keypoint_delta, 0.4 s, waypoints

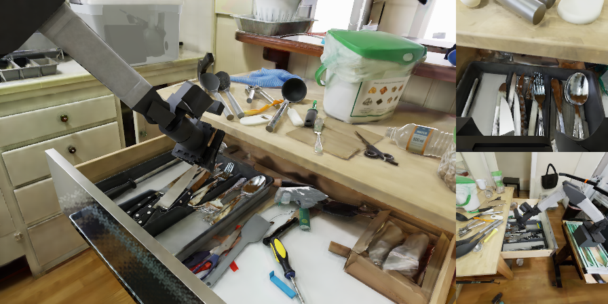R -47 400 664, 39 67 63, 84 2 -54, 60. Camera 310, 3 47 88, 100 -6 0

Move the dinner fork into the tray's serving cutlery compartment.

R521550508534497484473495523
